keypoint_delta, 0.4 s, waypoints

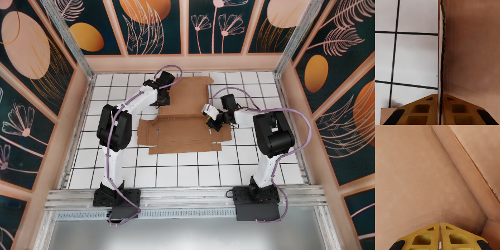R 107 930 534, -58 77 25, 41 1 91, 0. L -147 860 619, -17 88 44, 99 14 10, 2. Camera 965, 0 87 49, 100 0 0

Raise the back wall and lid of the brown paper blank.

R499499501501500500501500500 L500500500495500499504501500
